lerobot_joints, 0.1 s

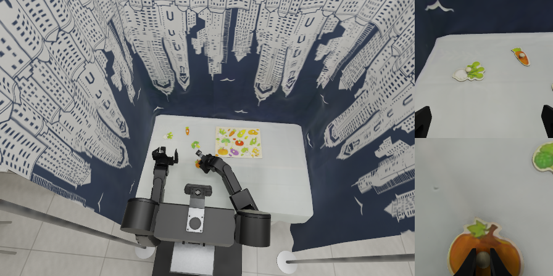R joints -17 6 31 -88 -20 29 61, 412 31 18, 32 56 -77, 86 -50 0, 12. L joints -4 -4 2 106 4 -1 -32, 448 229 89, 94 0 -33, 0 -100 -1, 99. Camera -126 -38 1294, 49 3 -87, 8 -100 1
{"right_j1.pos": -17.5, "right_j2.pos": 6.4, "right_j3.pos": 30.6, "right_j4.pos": -87.9, "right_j5.pos": -20.0, "right_j6.pos": 28.9, "right_j7.pos": 61.3, "right_grip.pos": 12, "left_j1.pos": -3.6, "left_j2.pos": -4.3, "left_j3.pos": 1.9, "left_j4.pos": 106.0, "left_j5.pos": 4.0, "left_j6.pos": -0.7, "left_j7.pos": -31.8, "left_grip.pos": 99}

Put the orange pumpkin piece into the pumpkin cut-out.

{"right_j1.pos": -17.3, "right_j2.pos": 6.7, "right_j3.pos": 30.1, "right_j4.pos": -89.1, "right_j5.pos": -20.5, "right_j6.pos": 28.9, "right_j7.pos": 60.8, "right_grip.pos": 0, "left_j1.pos": -3.6, "left_j2.pos": -4.3, "left_j3.pos": 1.9, "left_j4.pos": 106.0, "left_j5.pos": 4.0, "left_j6.pos": -0.7, "left_j7.pos": -31.8, "left_grip.pos": 99}
